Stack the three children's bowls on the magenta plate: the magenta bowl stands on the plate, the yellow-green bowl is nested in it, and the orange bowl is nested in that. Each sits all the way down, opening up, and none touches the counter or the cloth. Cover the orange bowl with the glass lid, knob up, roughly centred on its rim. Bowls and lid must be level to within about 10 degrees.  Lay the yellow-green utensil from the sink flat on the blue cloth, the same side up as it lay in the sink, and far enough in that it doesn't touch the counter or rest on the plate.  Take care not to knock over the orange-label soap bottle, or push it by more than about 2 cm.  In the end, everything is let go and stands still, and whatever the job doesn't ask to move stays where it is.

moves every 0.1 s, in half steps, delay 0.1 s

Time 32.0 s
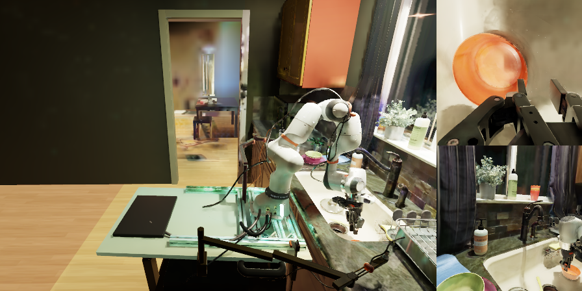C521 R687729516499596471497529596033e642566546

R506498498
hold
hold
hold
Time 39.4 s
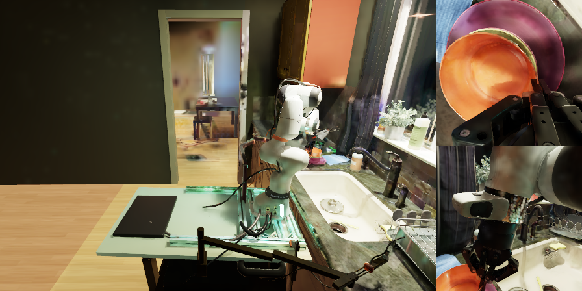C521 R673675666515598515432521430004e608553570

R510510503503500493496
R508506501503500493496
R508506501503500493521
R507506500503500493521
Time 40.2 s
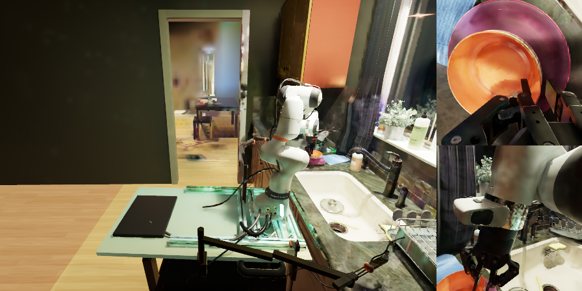C521 R674677666517597517433524430025e609553571

hold
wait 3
R499468498
R497438495
R499432481501516502500
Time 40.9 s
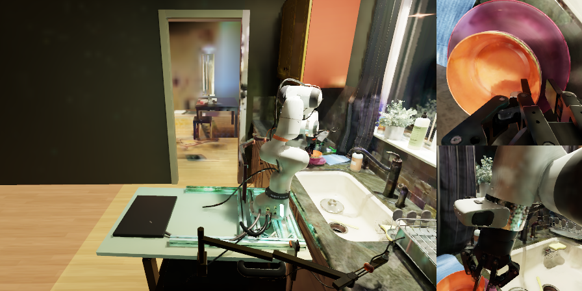C521 R674676666518597517433524430025e608553570

R502438464503530505500
R508478440506554508500
R515520418508574511500
R517552404509586513500
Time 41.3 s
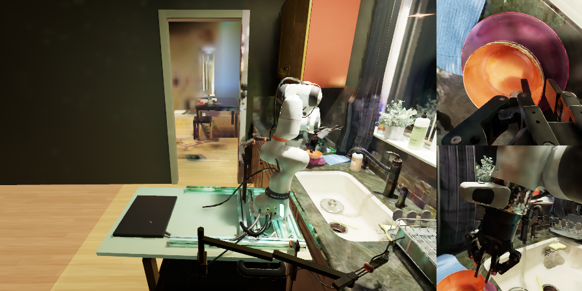C521 R676670663519597517421526445025e607551567

R520566404514590512500
R519570403515592511500
R519572403517592510500
R517574400517592510500
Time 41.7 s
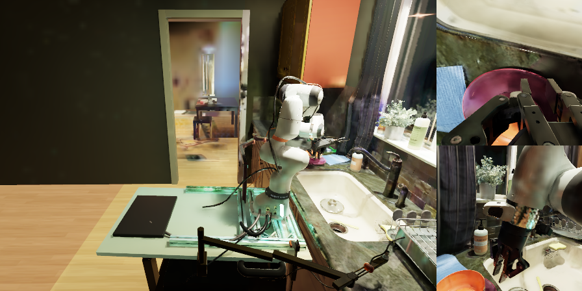C521 R680680648520597514403522489025e608551565

R517576397517592510500
R514578392517592507500
R514580389517594507500
R511582389517594507500
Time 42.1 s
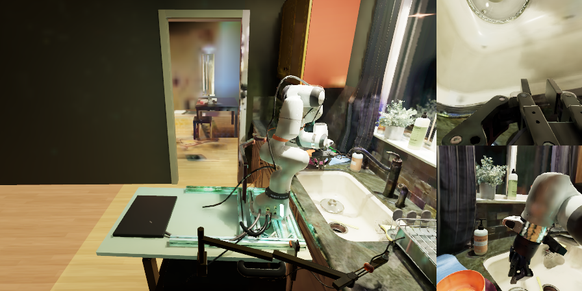C521 R684692632523597513409516538025e611552566

R512584390519592509500
R521592399520594508510
R531600406520594508510
R546612420519594506530
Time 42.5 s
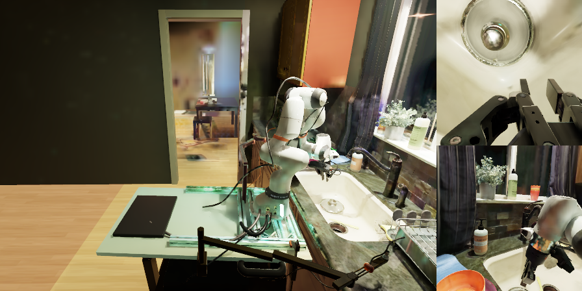C521 R686705615525596511437508577031e616556570

R557624435519592506523
R555612456516576506531
R550596474513560505522
R539562492510538503513
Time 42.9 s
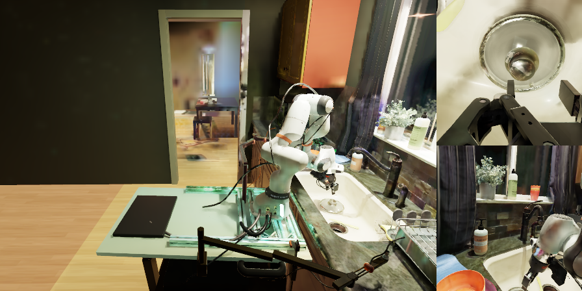C521 R692721603527596508475499597058e628565575

R525534504506522501505
R515512511503510500500
R508502511503506500500
R506498508
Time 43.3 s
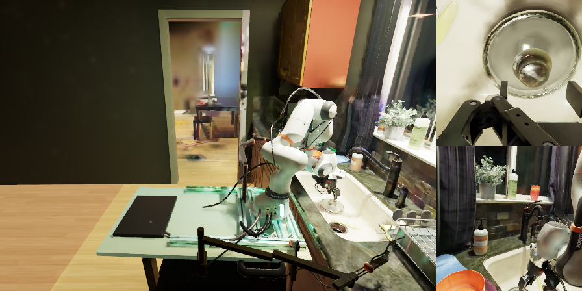C521 R696727602527596508486496599068e634571577

R506500505
R504500502
hold
hold
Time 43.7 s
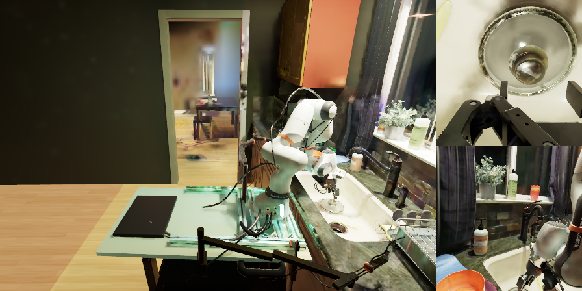C521 R696727603527596508489495599068e634571577

R500502497
hold
hold
hold
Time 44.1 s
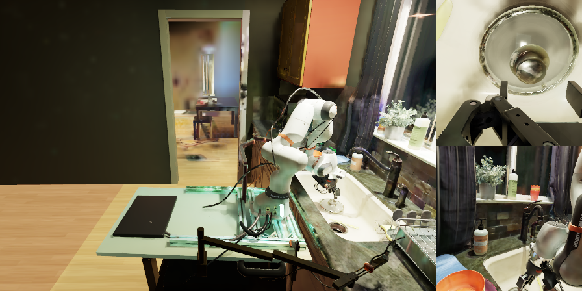C521 R696727603527596508488495599068e634571576

hold
R502520503
R506540505
R510554507
